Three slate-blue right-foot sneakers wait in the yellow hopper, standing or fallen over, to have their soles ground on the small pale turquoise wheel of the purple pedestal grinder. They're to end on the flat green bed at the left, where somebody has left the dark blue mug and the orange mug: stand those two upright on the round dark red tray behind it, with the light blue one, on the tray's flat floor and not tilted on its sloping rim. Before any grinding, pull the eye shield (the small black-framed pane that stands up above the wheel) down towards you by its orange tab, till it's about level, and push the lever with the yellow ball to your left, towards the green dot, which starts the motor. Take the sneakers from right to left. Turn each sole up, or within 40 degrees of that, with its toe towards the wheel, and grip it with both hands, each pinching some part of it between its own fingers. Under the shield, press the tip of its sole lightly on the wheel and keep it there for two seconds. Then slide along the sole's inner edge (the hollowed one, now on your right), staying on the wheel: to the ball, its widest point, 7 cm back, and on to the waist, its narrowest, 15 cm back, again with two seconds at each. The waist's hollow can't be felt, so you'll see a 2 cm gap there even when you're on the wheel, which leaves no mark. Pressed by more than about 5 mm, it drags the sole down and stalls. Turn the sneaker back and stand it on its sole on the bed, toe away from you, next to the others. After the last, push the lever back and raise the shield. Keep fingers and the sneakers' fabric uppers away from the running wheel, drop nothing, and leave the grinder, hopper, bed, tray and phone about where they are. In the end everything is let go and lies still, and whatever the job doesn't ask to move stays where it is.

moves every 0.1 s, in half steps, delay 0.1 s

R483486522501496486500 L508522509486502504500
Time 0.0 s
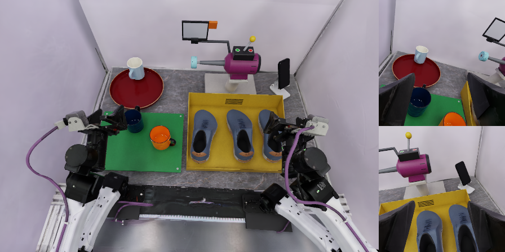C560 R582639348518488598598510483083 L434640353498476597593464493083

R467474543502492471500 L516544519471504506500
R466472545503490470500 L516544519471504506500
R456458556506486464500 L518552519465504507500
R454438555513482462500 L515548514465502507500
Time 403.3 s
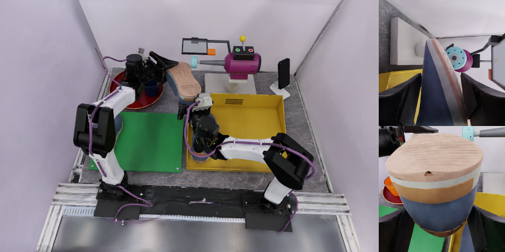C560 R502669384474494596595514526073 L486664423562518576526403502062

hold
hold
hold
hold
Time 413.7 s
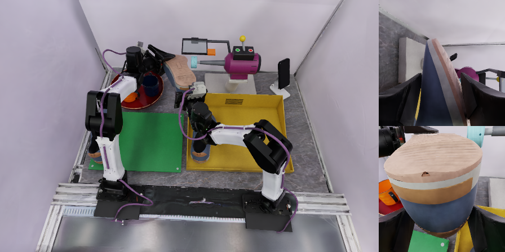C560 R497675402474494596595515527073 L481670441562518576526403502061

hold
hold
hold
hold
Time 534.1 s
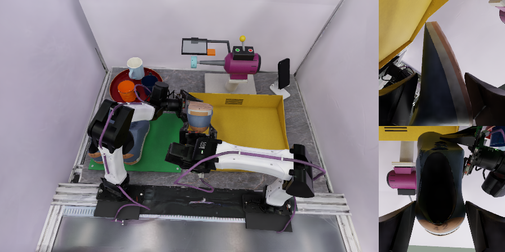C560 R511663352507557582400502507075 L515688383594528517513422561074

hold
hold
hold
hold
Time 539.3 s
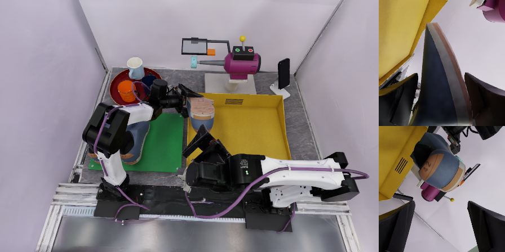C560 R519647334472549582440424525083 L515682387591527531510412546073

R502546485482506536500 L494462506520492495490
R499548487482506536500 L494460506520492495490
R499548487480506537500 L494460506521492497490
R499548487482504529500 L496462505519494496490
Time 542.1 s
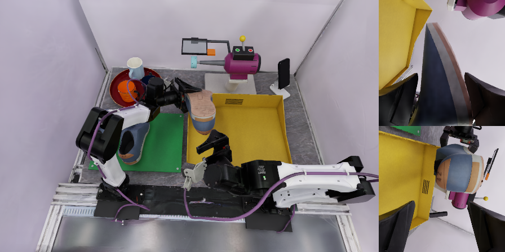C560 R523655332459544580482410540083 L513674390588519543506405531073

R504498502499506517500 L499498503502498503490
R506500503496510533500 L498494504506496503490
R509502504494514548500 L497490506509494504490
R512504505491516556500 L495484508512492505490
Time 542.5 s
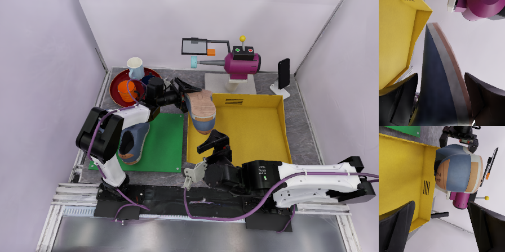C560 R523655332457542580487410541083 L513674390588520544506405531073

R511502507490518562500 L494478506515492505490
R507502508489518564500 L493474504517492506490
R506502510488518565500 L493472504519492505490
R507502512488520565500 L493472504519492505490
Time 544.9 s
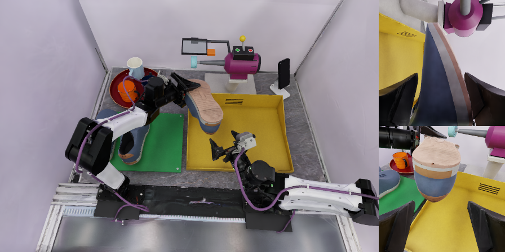C560 R532664342462494592593501538083 L509668394572520567521402506073

R495502512494498545500 L497456511519492512490
R492504507496496533500 L499450510518496508490
R492500502499494522500 L499450510516496504490
R493498500501494513500 L500450512514498501490
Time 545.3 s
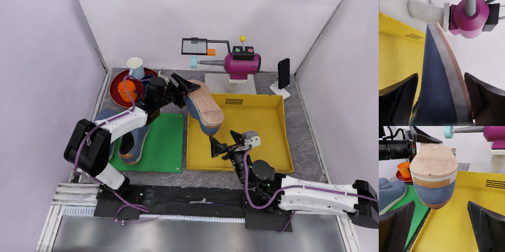C560 R532664344466490594592517535083 L508669394569524569528404506073

R495502499501494509500 L501448509515498498490
R495506499501494506500 L501446509515500498490
R496508500 L502448508514500496490
R497504499 L501462506511500496490
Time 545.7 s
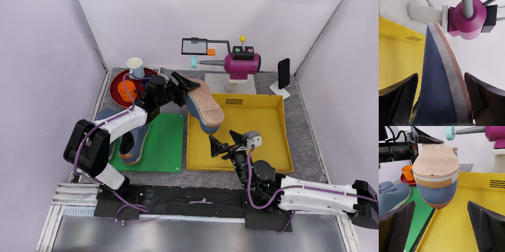C560 R531664344465489593591521537083 L508666395568522570529404503073

L501484502
L501504502
L501508502
L501508502
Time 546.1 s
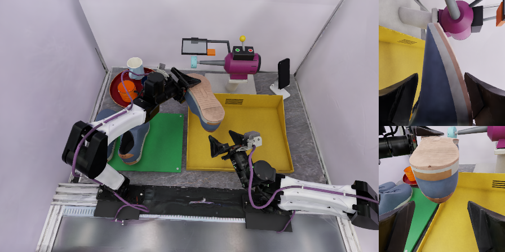C560 R531664344464488592590523538083 L508662396568519571527404499073

L501508502
L501508502
L501510502
L500512500
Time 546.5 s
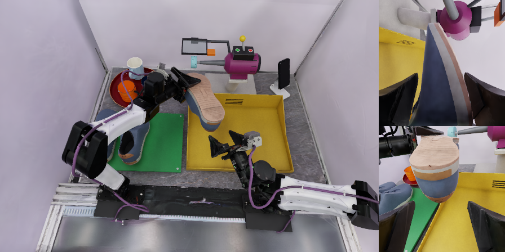C560 R531664344464488592590523538083 L508661396568518571527404498073

L500514500
L500516500
L500516500
L500516500
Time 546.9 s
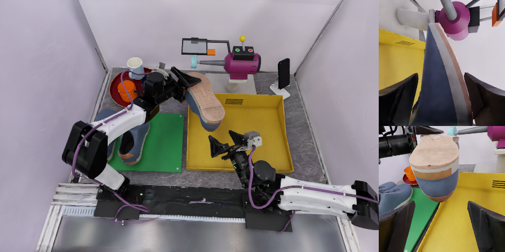C560 R531664344464488592590522538083 L509661396568517571526404497073

L500516500
L500514500
L500510500
hold
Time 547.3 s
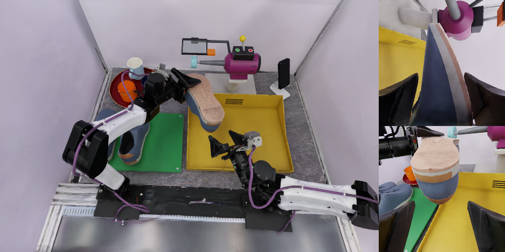C560 R531664344464488592590522538083 L509663396568518571527404499072

hold
hold
hold
hold
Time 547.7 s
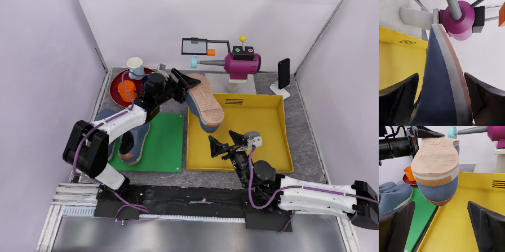C560 R531664344464488592590522538083 L508663396568519571527404499071

hold
hold
hold
hold
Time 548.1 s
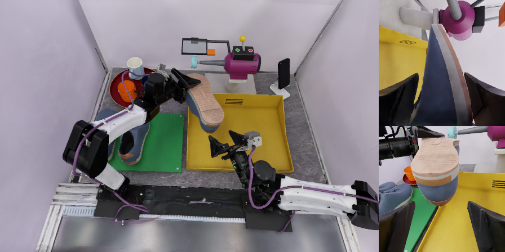C560 R531664344464488592590522538083 L508663396568519571527404499071

hold
R490506506501506497500
R479512512502510496500
R469514518503514498500
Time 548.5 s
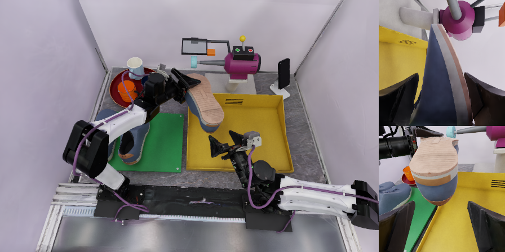C560 R531665344465489593591521536083 L508663396568519571527404499071

R468506521505514501500
R476482530508510509500
R484464535509508515500
R490448529509504520500
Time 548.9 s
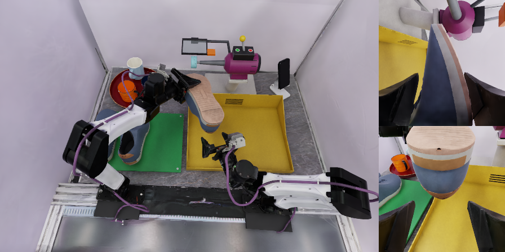C560 R525674347469494595594512532083 L509663396568519571527404499071

R488444530508502518500
R480446526509498515500
R478450525508496514500
R477456523507494512500
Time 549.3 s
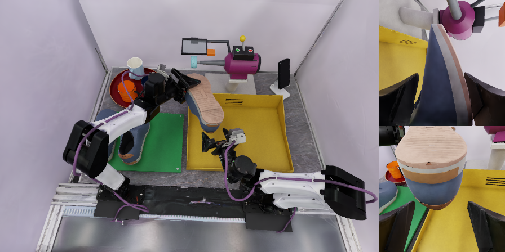C560 R526672352474492596595514527083 L509663396568519571527404499071

R477456520507492512500
R477454520506492515500
R477458520505494513500
R478460518505494513500
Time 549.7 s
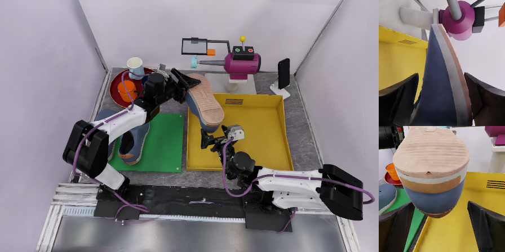C560 R525672355473491596595514528083 L509663396568519571527404499071

R482462513505496513500
R483462507505496513500
R485462506505496513500
R485460506505496513500
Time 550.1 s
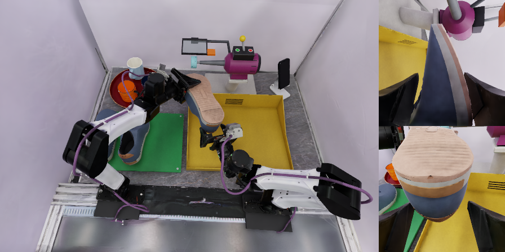C560 R524672356473492596595513528083 L509663396568519571527404499071

R485460506506496515500
R489464504505496513500
R491478501503496510493
R496490500502498503493
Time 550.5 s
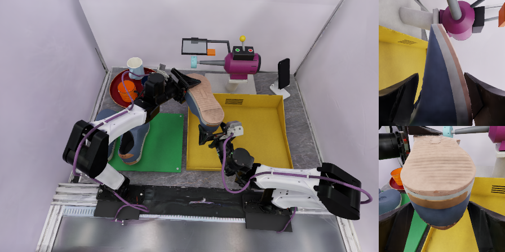C560 R523668357472489595594517529082 L509663396568519571527404499071

R496492498502498503486
R496492498502498503486
R496492498501498502486
R496494498501498502486
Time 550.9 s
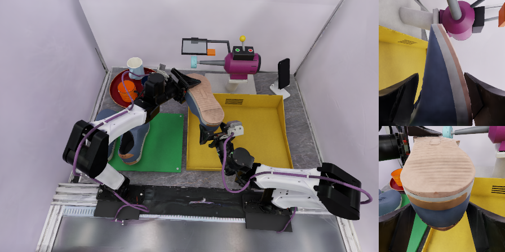C560 R523668357473488595594518529076 L509663396568519571527404499071

R496494498501498502493
R496494498501498502493
R496494498501498502493
R497494499
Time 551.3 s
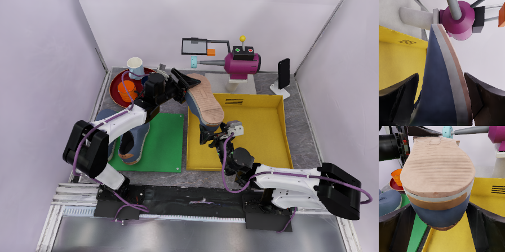C560 R523668357473488595594518529076 L509663396568519571527404499071

R497494499
R497494499
R497494499
R497494499
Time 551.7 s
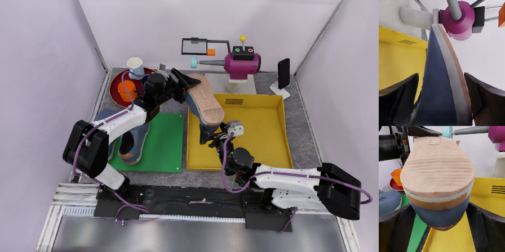C560 R523668357473488595594518529076 L508663396568519571527404499071

R498494501
R497494499
R497494499
R497494499
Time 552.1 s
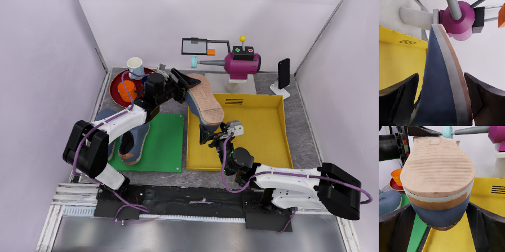C560 R523668357473488595594518529076 L508663396568519571527404500071

R499496498
R499496498
R499496498
R499496498
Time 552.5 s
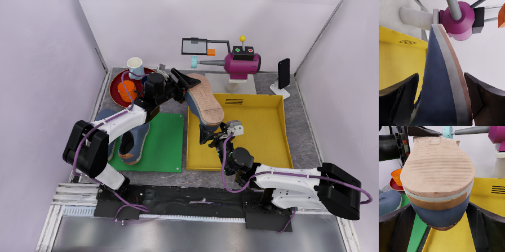C560 R523667357473488595594517529076 L508663396568519571527404500071

R500496500
R499496498
R499496498
R499496498
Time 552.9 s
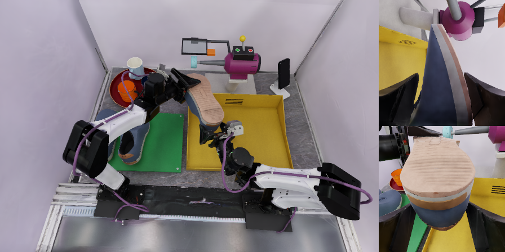C560 R523667357473488595594517529076 L508663396568519571527404500071

hold
hold
hold
hold
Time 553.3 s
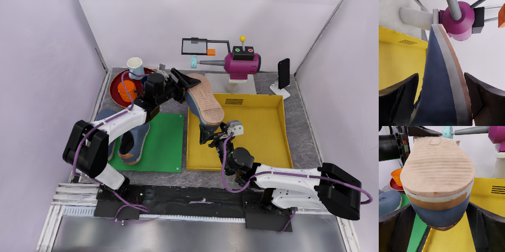C560 R523667357472488595594517529076 L508663396568519571527404500071

hold
hold
hold
hold
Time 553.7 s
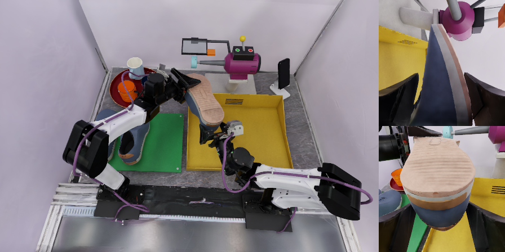C560 R523667357472488595594517529076 L508663396568519571527404500071

hold
hold
hold
hold
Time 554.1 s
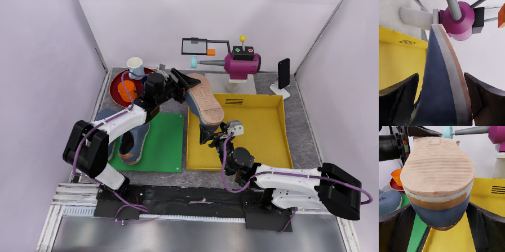C560 R523667357472488595594517529076 L508663396568519571526404500071

hold
hold
hold
hold
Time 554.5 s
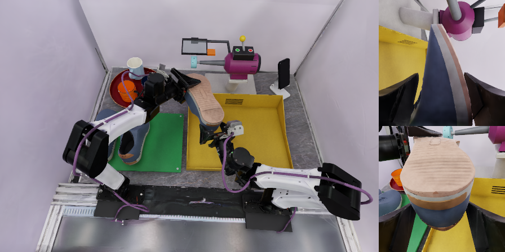C560 R523667357472488595594517529076 L508663396568519571526404500071

hold
hold
hold
hold
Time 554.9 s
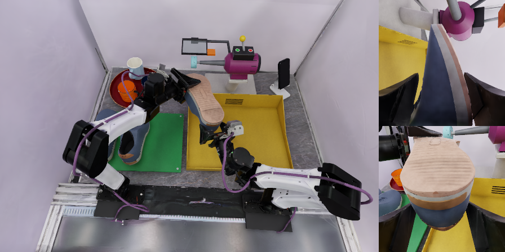C560 R523667357472488595594517529076 L508663396568519571526404500071

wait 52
R496500509 L497500506
R493498516 L495498515
R490498522 L492498521
R486496527 L492498526
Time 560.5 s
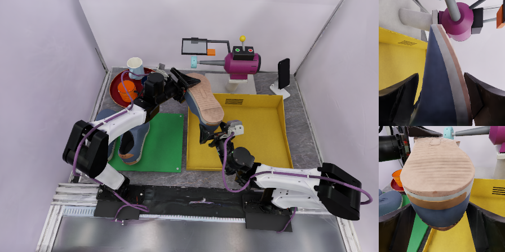C560 R523667357472487595594518530076 L508662397568518571527404499071

R483496531 L493500527
R482494532 L492500530
R485494525 L495500524
R487494522 L496500521
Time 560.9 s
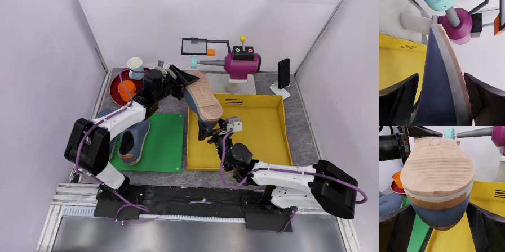C560 R521667361471487595593518531076 L507662400568518571528404498071

R487496522 L497500518
R485494523 L496500521
R487494522 L498500520
R490494518 L500502516
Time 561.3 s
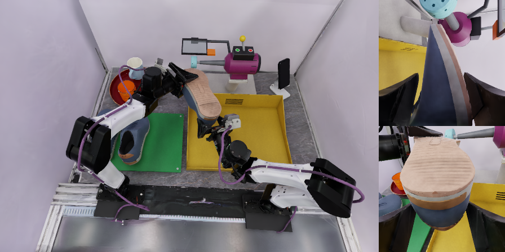C560 R521666363471487595593518531076 L506661402568518571528404498071

R491496517 L501502513
R490496515 L501502513
R491496517 L501504513
R493496516 L501504513
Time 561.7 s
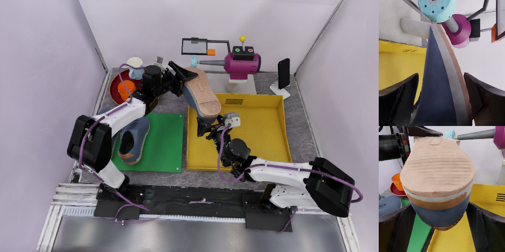C560 R520666364471487595593518531076 L506661403568518571528404497071

R492496514 L503504512495500499490
R491496512 L502504511495500499490
R492496510 L501506509495500499490
R492498510 L500508507494500497490
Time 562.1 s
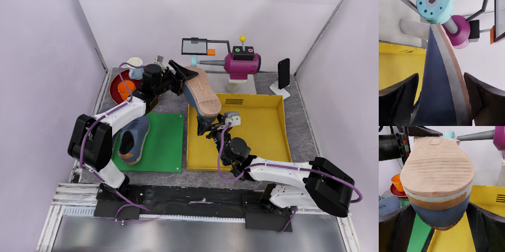C560 R520666365471486595593518531076 L506660404568518571528404497071

R492500510 L500508507494500497490
R492500507 L501508506494500497490
R496500505 L502508503
L501506502
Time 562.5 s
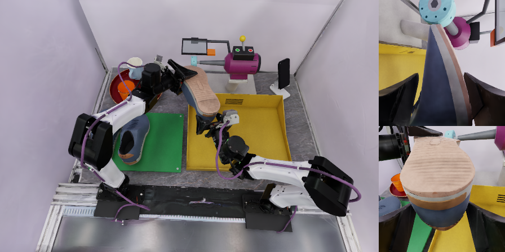C560 R520666366471488595593518531076 L505661405568518571528404498071

hold
hold
hold
hold
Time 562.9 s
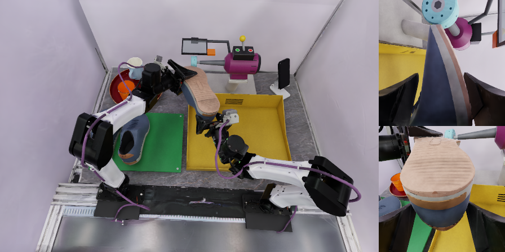C560 R519666366471488595593519530076 L505661406568519571528404499071

hold
L503498498
L503498498
L503498498
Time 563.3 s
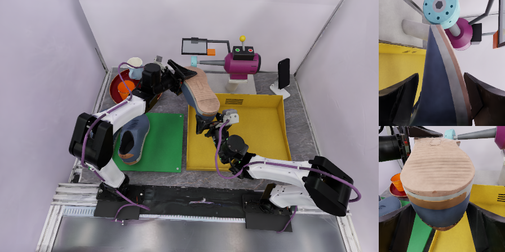C560 R519666366472488595593519530076 L505662406568519571527404500071

L503496498
L503496498
L503496498
L503498498
